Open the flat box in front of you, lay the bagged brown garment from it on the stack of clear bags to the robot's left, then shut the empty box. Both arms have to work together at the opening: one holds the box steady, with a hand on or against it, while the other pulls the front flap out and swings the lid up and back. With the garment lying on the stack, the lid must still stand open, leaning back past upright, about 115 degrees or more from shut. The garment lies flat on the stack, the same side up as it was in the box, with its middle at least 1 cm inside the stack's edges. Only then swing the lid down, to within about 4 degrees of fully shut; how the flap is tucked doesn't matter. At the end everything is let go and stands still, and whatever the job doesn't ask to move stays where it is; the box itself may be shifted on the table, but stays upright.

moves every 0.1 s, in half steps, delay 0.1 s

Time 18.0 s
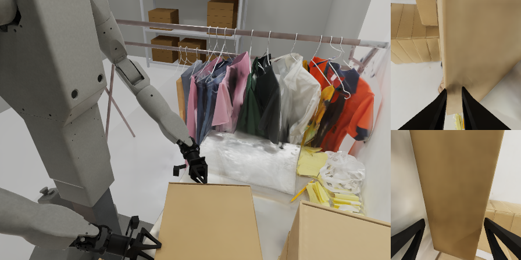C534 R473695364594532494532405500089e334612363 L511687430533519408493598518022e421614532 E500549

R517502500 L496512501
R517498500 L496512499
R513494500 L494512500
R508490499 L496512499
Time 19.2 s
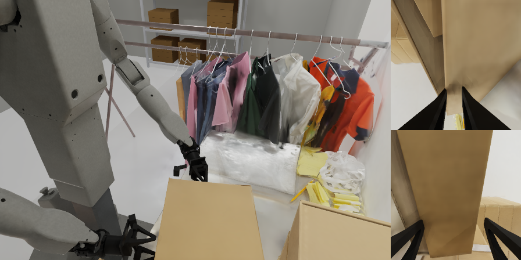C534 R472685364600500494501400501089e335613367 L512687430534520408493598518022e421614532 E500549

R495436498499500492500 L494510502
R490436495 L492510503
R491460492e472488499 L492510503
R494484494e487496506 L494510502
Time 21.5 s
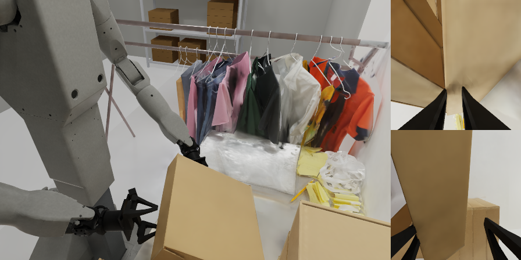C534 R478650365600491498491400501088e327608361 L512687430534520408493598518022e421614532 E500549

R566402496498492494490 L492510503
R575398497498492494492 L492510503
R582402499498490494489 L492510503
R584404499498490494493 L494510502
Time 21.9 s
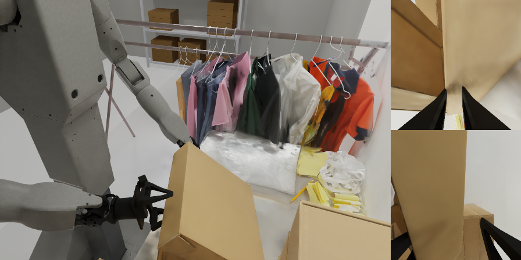C534 R490634365600491503491400501075e332608355 L512687430534520408493598518022e421614532 E500549

R589412499498492494489 L492510503
R589414501498492494492 L492510503
R583428501499492496489 L492510503
R577440501499494498493 L492510503
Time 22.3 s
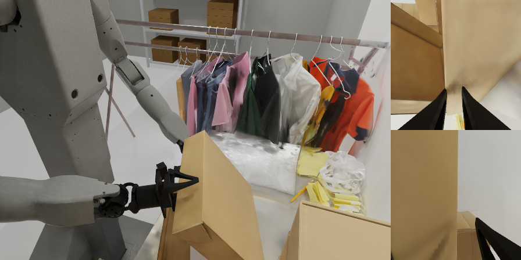C534 R507619364599490508490401502061e345610351 L512687430534520408493598518022e421614532 E500549

R569452504 L492510503
R569460504501498502492 L492510503
R573466504501498504492 L492510503
R573466503501498504500 L492510503
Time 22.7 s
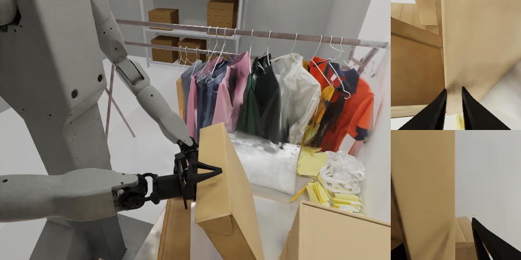C534 R520611364599491510491400502050e357612350 L512687430534520408493598518022e421614532 E500549

R575472502501498510492 L492510503
R577480501500498519492 L492510503
R577480501500498519500 L494510502
R578478499500500517500 L492512503
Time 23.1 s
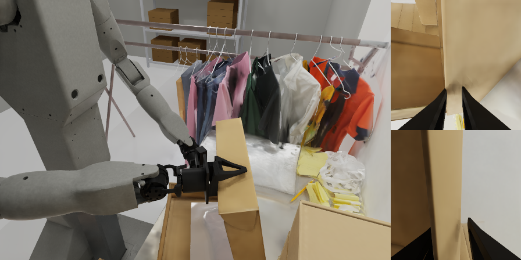C534 R534609364599503510503400501040e371613349 L512687430534520408493598518022e421614532 E500549

R578486501500500519500 L492512503
R577488501500498519500 L492510503
R578490501502498518500 L492510503
R578498499501500521500 L492512503
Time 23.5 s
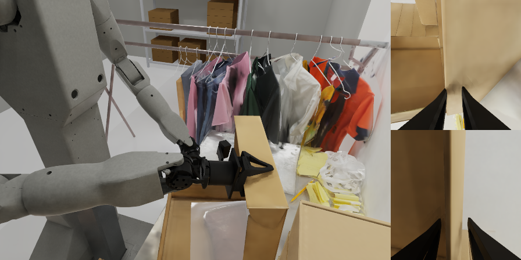C534 R549608363598517510517401501040e387611349 L512687430534520408493598518022e421614532 E500549

R576500499501500521500 L494510502
R577500503501498521500 L492510503
R579502502501498521500 L492510503
R577502501501500521500 L492510503
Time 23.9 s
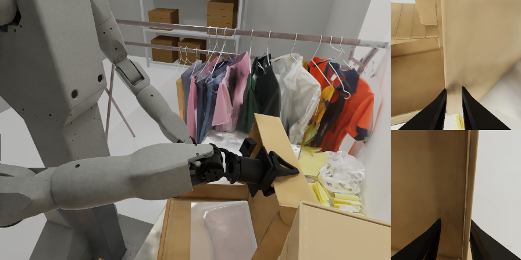C534 R563610363594533510533406500040e403608351 L512687430534520408493598518022e421614532 E500549

R575504502501500521500 L492510503
R575506504501498521500 L492510503
R569508504500498519500 L492510503
R546500503501500510500 L492510503
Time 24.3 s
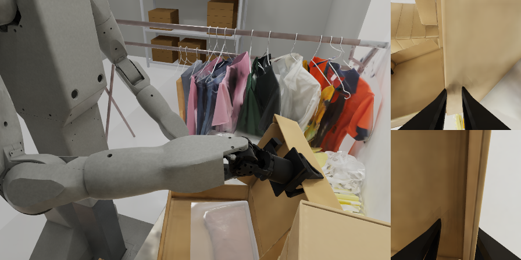C534 R577614362588547510547412500040e419601353 L512687430534520408493598518022e421614532 E500549

R537498504501500508500 L492510503
R533510504501498510500 L492510503
R532514502500498513500 L492510503
R528502503501498508500 L492510503
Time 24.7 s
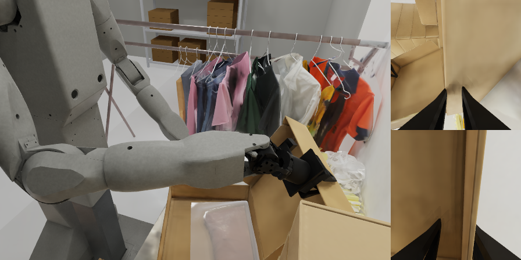C534 R585617362583555510555417499040e429596356 L512687430534520408493598518022e421614532 E500549

R525498504499500504500 L492510503
R520500504499500504500 L492510503
R516502505 L492510503
R516502503499498504500 L492510503
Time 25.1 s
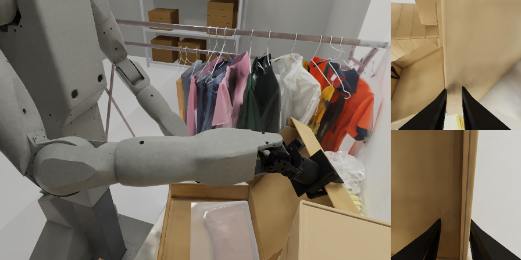C534 R588617362581557510558418499040e434593358 L512687430534520408493598518022e421614532 E500549

R516502503499498504500 L492512503
R516500503 L492510503
R510498503 L492510503
R505496502 L492510503
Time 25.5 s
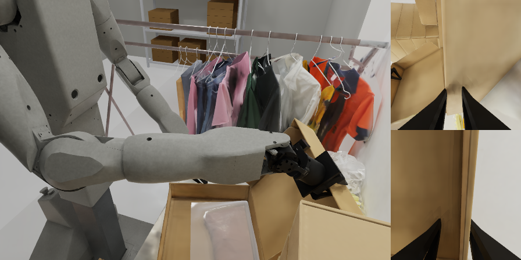C534 R590618362580559510560420499040e437591359 L512687430534520408493598518022e421614532 E500549

R503496503 L492510503
R503496503 L492510503
R501496504 L492510503
R501496502 L492510503
R503496501 L492510503
R502496499 L494510502
R503496501 L492510503
L492510503
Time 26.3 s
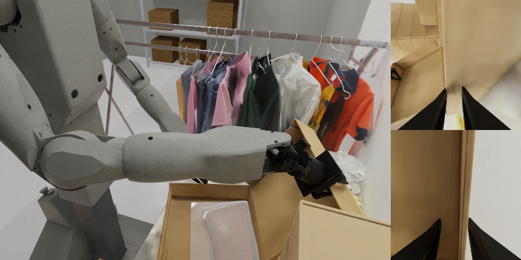C534 R591618362580559511560420499040e438591359 L512687430534520408493598518022e421614532 E500549

L492510503
L492512503
L492510503
R489492498498504501500 L497492503
R478484493493510498500 L500472506
R471478491490514497500 L499462522
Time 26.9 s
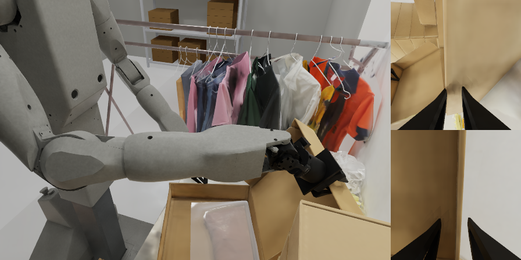C534 R591616363580559509559419499040e437591359 L511687430534523409492597521022e420614533 E500549

R466490486491514499500 L500452536498500501500
R465496484491512499500 L504448537503494508500
R467492484490512497500 L507440525504490511500
R477496489494508500500 L503434501503484516509
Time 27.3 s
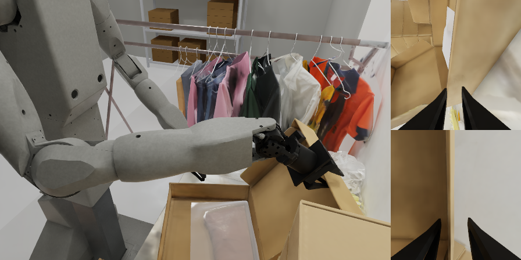C534 R586611362582557498557418499040e432595357 L510684436534532412486595529022e417611540 E500549

R489502493 L500436487505480520509
R496506495 L495434479503478522512
R498504494 L497434478503478522508
R497502492 L502434476505478520511
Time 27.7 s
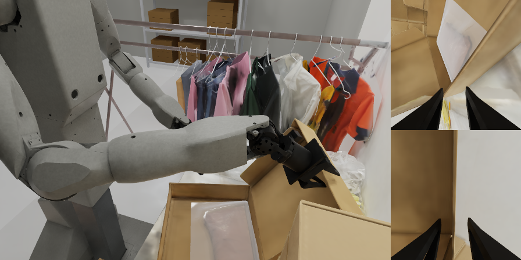C534 R584611362582556496556417499040e430596357 L510677437539548421465587535035e410610543 E500549

R497504492 L506438475504478518507
R496502495 L509442470505478520510
R499502496 L511446464505476520507
L514450459504476518500
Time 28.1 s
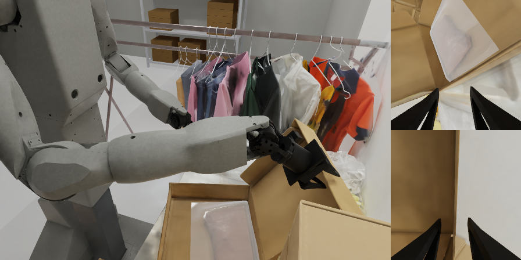C534 R583611361582557496557418500040e430596357 L509671434541563434445574538047e407612540 E500549

L518452454504478518500
L522456448504478518500
L528458446506476517500
L525466438506476517500
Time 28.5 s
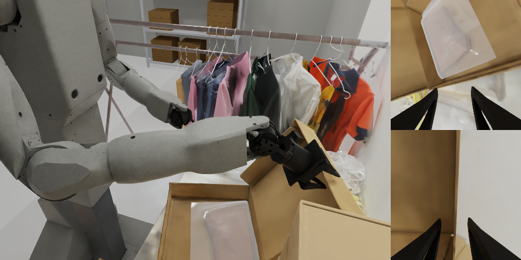C534 R583611361582557496557418500040e430596356 L509668429538577448427559534049e409616530 E500549

L527468436506478517500
L530470435506478517500
L532478440508476516500
L539484440508476516500
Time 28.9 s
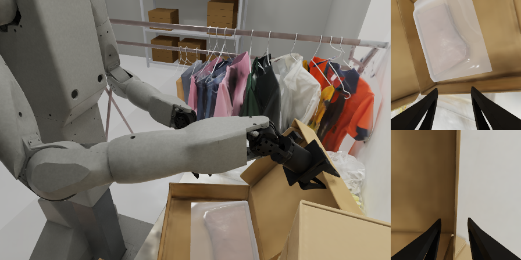C534 R583611361582557496557418500040e430596356 L510666419530587462413541526049e416619515 E500549

L542490439508478518500
L554496441508478516513
L558496448506482511513
L551494457504486507507
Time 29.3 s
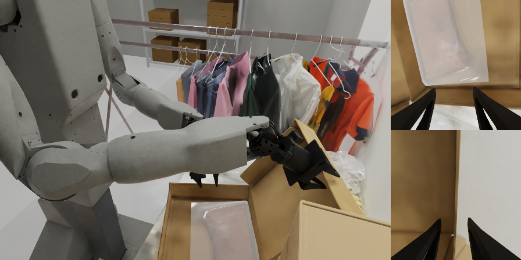C534 R583611361582557495557418500040e430596356 L515669409519595474404524515058e426620499 E500549

L543496466504488505510
L538498474501490504509e520492447
L533498478501492502505e511494452
L526496476498494501500
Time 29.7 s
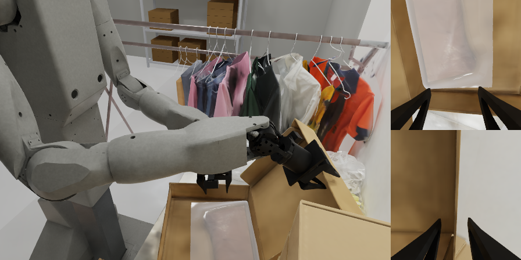C534 R583611361582557495557418500040e430596356 L520670404514597480402516509069e433618489 E500549

L523494481500496500500
L529492486501494497500
L530492488501494497500e507494466
L526494485499494498500e502494463
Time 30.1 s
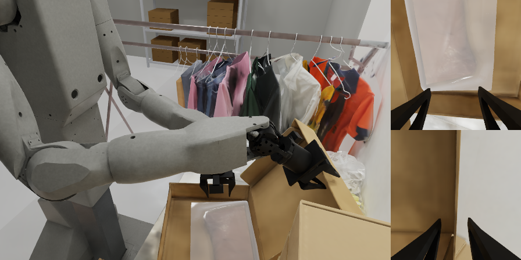C534 R583611361582557495557418500040e430596356 L522672402510598483401512506069e435617483 E500549

L521490480
L515492488
L518488496498498494500
L518490498498498494500
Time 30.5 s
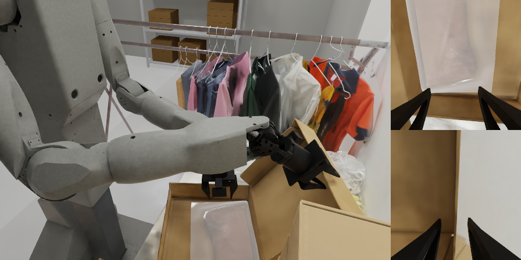C534 R583611361582557495557418500040e430596356 L523672400509598484401510505069e435617479 E500549

L518490498496500495500
L518490498498500494500
L513492500
L511494501
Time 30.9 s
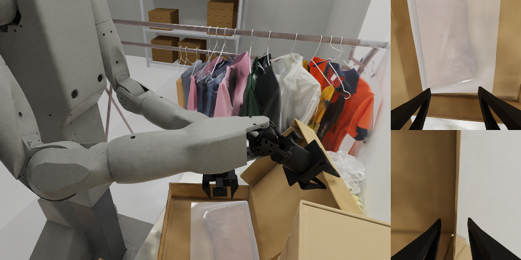C534 R583611361582557495557418500040e430596356 L524672400510598483401511505069e435616479 E500549

L506498500
hold
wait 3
L507528508506498500500
L514556516511496502500
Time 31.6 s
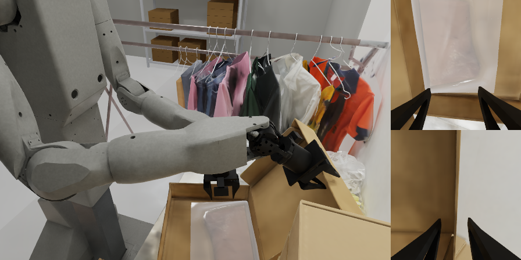C534 R583611361582557495557418500040e430596356 L525672400511598483401512504069e436616478 E500549

L511552513512496504500
L510550509512496504500
L515556507513496502500
L511546502511498501500
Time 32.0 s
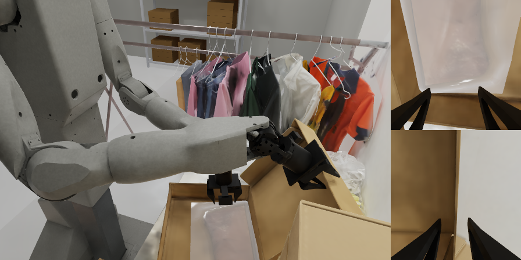C534 R583611361582557495557418500040e430596356 L528683405510599493401510502069e439615476 E500549

L505544502510498503500
L505544502508498504500
L503538501505498502500
L500530494
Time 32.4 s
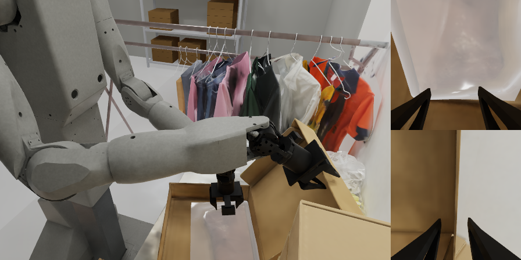C534 R583611361582557495557418500040e430596356 L530693407509600500400509501069e442613471 E500549

L498530494
L496526493
L493514492
L495512491
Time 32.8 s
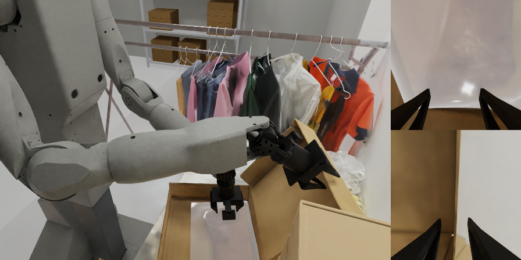C534 R583611361582557495557418500040e430596356 L531698407509600501400509501069e443612468 E500549

L496512493
L496514493
L496514493
L496516493
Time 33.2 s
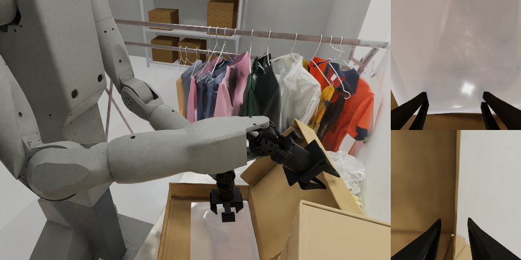C534 R583611361582557495557418500040e430596356 L531701407509600501400509501069e443611467 E500549

L496512493
L496506493
L496504493e506498504
L496502493500502500495e506498504
